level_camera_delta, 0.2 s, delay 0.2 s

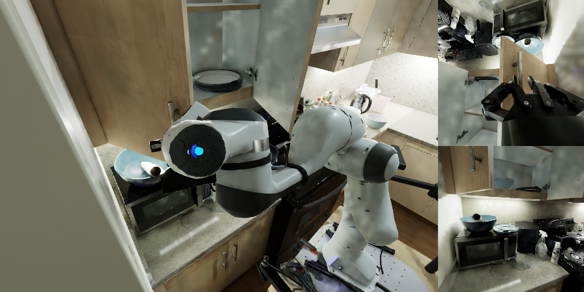R -122 336 497, -28 50 82, -95 0 -32, 34. Camera 1061, 0 58 81, 100 0 0

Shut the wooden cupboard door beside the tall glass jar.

R497502519499500500497
